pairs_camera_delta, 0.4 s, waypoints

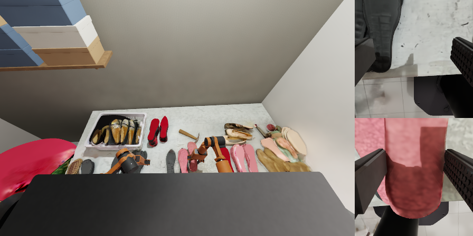R 121 326 894, -12 61 78, 99 16 3, 54. L -236 307 801, 0 48 88, 100 -1 1, 70. Base. Camera 1016, 0 -60 -80

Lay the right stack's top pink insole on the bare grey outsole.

R: position x=-150 y=+44 z=-6 rotation rx=+1.8 ry=+0.1 rz=-0.2 grip=-6 | L: position x=+0 y=+0 z=+0 grip=+2 | base forward=+0 left=+0 turn_left=+0.0
